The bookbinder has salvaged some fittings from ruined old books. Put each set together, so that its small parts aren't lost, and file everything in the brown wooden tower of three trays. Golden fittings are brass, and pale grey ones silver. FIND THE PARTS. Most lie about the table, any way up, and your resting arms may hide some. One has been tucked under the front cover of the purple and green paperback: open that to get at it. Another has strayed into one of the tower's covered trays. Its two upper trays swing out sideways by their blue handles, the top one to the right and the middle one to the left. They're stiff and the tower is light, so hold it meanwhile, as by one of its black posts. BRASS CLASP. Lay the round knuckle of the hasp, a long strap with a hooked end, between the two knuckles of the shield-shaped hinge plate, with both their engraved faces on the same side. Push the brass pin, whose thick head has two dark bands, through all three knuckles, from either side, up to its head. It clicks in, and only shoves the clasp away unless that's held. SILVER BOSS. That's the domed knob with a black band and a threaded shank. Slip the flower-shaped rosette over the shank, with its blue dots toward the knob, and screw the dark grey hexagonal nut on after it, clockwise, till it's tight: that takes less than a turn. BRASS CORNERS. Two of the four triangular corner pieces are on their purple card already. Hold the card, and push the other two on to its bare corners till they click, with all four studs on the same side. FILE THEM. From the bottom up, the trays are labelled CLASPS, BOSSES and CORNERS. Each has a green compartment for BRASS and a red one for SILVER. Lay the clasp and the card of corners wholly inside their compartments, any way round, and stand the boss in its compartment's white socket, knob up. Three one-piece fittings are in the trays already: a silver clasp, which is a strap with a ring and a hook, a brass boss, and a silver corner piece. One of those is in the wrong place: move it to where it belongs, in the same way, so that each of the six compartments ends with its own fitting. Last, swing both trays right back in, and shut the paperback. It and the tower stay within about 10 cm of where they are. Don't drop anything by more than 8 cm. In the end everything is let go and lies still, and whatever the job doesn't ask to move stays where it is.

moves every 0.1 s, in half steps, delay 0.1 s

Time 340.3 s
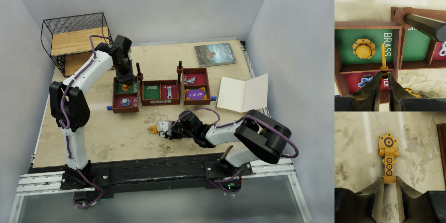C562 R491723341421554530510462592022 L457701397506595531598489514012

L498508498
L498508498
L500508500
L500508498
L500508500
L500508500
L500508500
L500508500
L500506500
R500500500488506503490 L500506500
R502500498474512504490 L500506498
R502500500461510507490 L500506500
R504502504451508506490 L500506500
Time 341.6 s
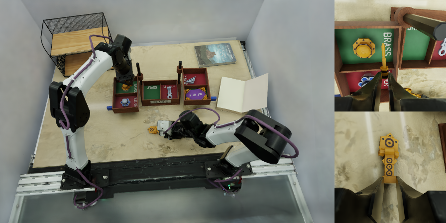C562 R491723341421554528512469594022 L457701397506595531598489514012

R500500506445506506490 L500506500
R496504502441502506490 L500506498
R497518492454498503490 L500506500
R499526486466496500490 L500506500
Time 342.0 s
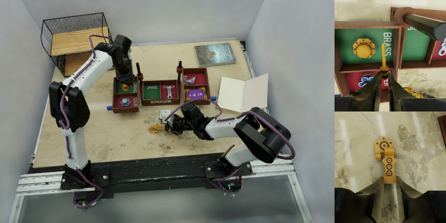C562 R491721344419555520517489598022 L457701397506595531598489514012

R501528482478496496490 L500506500
R501526488484498497490 L500506498
R505524492486500495490 L500506498
R504520494488502495490 L500506500
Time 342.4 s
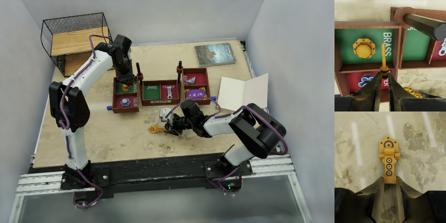C562 R490723343418555515515495599022 L457701397506595531598489514012

R504514496490502495490 L500506500
R504514496490502495490 L500506500
R504514496490502495490 L500504500
R504514496490502495490
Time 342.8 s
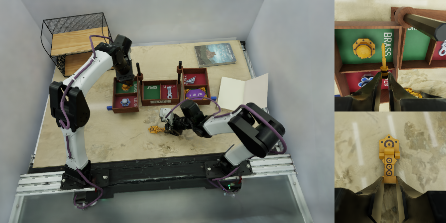C562 R490723343418555515515496599022 L457702397506595530598489514012

R504514496492502495490
R506514496492502495490
R506514496494502494490
R508514497494502494490
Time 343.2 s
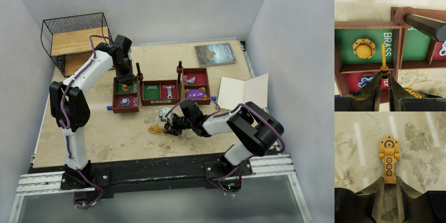C562 R490723343418555514515498599022 L457702397506595530598489514012

R508512497496502494490
R508512497496502494490
R510512497496502494490
R510512497496502494490
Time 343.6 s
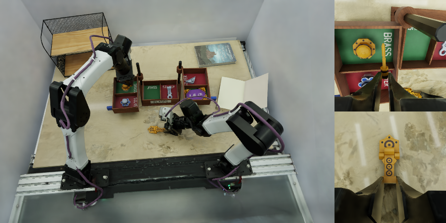C562 R490723343418555514515498599022 L457702397506595530598489514011

R506496496498500496490
R502480498500500500490
R502474496510498499490
R500470494522498500490
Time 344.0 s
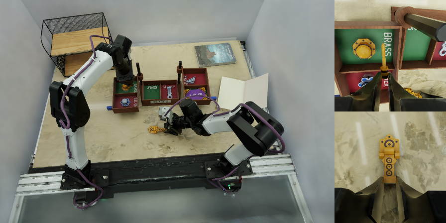C562 R490723342419557513516500599022 L457702397506595530598489514011

R498472498540498499490
R494472500556494502490
R492470505566492505490
R489466513572494505490
